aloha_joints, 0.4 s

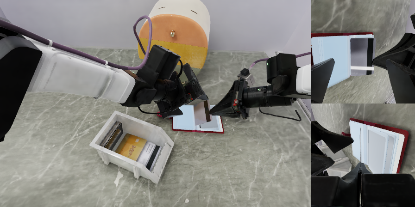R joints -6 110 57 -11 -52 20, 363 -203 51, 36 75 -55, -5 -57 -82, 0. L joints -45 126 83 7 5 -61, 379 -135 61, 51 -63 -59, 0 -68 73, 91. Camera -14 -20 501, 66 -1 -75, 1 -100 3
[-0.784, 2.197, 1.445, 0.123, 0.088, -1.057, 0.99, -0.107, 1.912, 0.989, -0.193, -0.907, 0.354, 0.00]

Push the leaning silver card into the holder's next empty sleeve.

[-0.782, 2.196, 1.439, 0.116, 0.087, -1.057, 1.00, -0.106, 1.915, 0.981, -0.179, -0.907, 0.357, 0.00]
